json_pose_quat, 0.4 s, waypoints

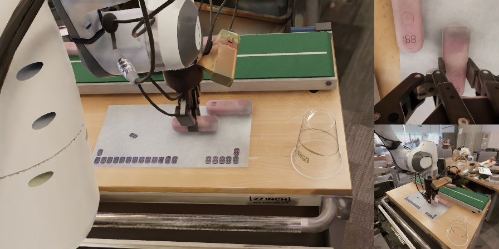R 503 -2 29, -1 0 -100, -100 -1 1, 30. Camera -120 -195 697, 66 22 -72, 15 -98 -16
{"arm": {"position": [0.503, -0.002, 0.029], "rotation": [0.002, 0.710, -0.704, -0.004], "gripper": 0.030}}

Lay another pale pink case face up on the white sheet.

{"arm": {"position": [0.505, -0.002, 0.022], "rotation": [0.002, 0.710, -0.704, -0.003], "gripper": 0.041}}
